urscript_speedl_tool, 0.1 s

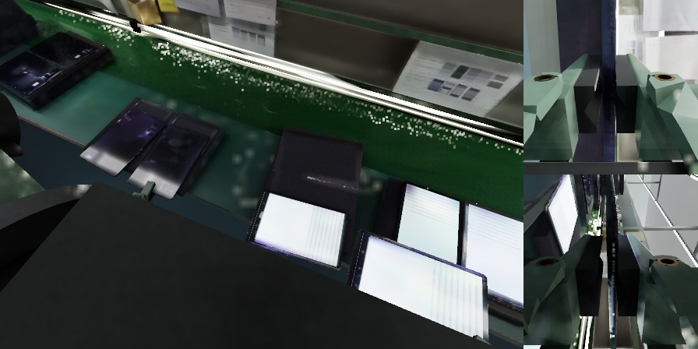R 382 541 -41, -75 1 66, 0 -100 1, 8. L -340 674 346, 22 -1 98, 0 -100 -1, 8. Base. Head 23 60. Camera 710, -1 86 50, 100 1 0

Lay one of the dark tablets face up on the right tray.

speedl(in_tool([0.000, 0.000, 0.000, 0.00, 0.00, 0.00]), a=5) # right
rq_move(255) # right
speedl(in_tool([0.004, 0.068, 0.001, 0.04, 0.01, 0.04]), a=5) # left
rq_move(255) # left
set_base([0.000, 0.000, 0.00])
set_head([0.00, 0.00])
